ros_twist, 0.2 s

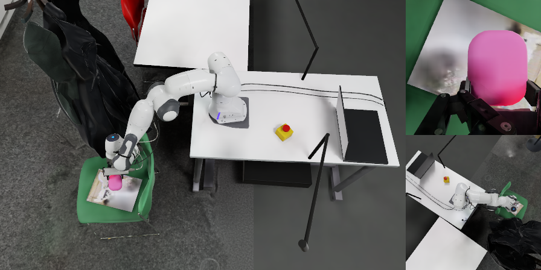R 618 376 -201, 13 36 -92, 95 22 22, 71. Camera 47 970 1611, 3 -45 -89, -100 -6 0

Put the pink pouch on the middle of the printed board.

twist: {linear: {x: 0.002, y: 0.000, z: -0.080}, angular: {x: 0.00, y: -0.02, z: -0.20}}
gripper: {position: 0.030}
